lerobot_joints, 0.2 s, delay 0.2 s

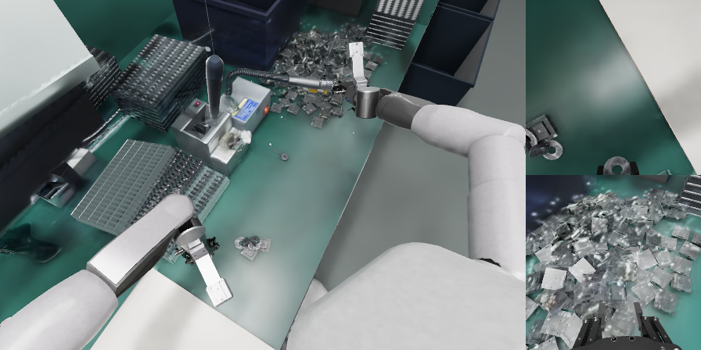R joints 62 58 -91 -55 107 3 -25, 613 -583 86, 70 -42 -58, -51 -86 0, 34. L joints -92 31 117 -96 15 -27 -61, 373 97 67, 0 -1 -100, 8 100 -1, 32. Camera 123 88 879, 39 -27 -88, -57 -82 0
{"right_j1.pos": 62.0, "right_j2.pos": 57.6, "right_j3.pos": -91.0, "right_j4.pos": -54.6, "right_j5.pos": 106.6, "right_j6.pos": 3.4, "right_j7.pos": -25.1, "right_grip.pos": 48, "left_j1.pos": -91.8, "left_j2.pos": 31.0, "left_j3.pos": 117.4, "left_j4.pos": -95.8, "left_j5.pos": 14.9, "left_j6.pos": -26.8, "left_j7.pos": -60.9, "left_grip.pos": 46}

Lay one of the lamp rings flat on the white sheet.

{"right_j1.pos": 62.0, "right_j2.pos": 57.6, "right_j3.pos": -91.0, "right_j4.pos": -54.6, "right_j5.pos": 106.6, "right_j6.pos": 3.4, "right_j7.pos": -25.1, "right_grip.pos": 49, "left_j1.pos": -94.7, "left_j2.pos": 40.0, "left_j3.pos": 121.4, "left_j4.pos": -100.4, "left_j5.pos": 15.7, "left_j6.pos": -25.3, "left_j7.pos": -59.0, "left_grip.pos": 31}
